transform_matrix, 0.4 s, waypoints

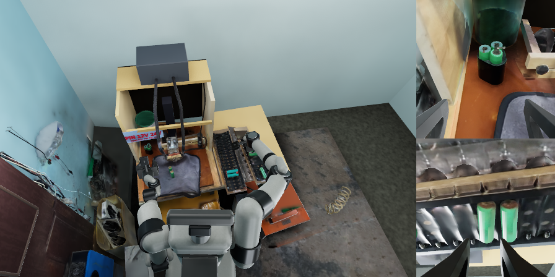R 551 -282 79, 3 -21 -98, 99 14 0, 26. L 453 308 91, 92 23 -33, 25 -97 0, 65. Camera -193 -10 1291, 56 -1 -83, 1 -100 2
right matrix: -0.136 0.990 0.034 0.551 0.967 0.140 -0.213 -0.282 -0.216 0.004 -0.976 0.079; gripper: 0.026
left matrix: 0.317 0.248 0.915 0.453 0.080 -0.969 0.235 0.308 0.945 -0.001 -0.327 0.091; gripper: 0.065

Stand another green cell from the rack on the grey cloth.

right matrix: -0.137 0.990 0.042 0.553 0.967 0.143 -0.211 -0.293 -0.214 0.012 -0.977 0.030; gripper: 0.025
left matrix: 0.317 0.248 0.915 0.453 0.082 -0.969 0.234 0.308 0.945 0.001 -0.327 0.091; gripper: 0.066
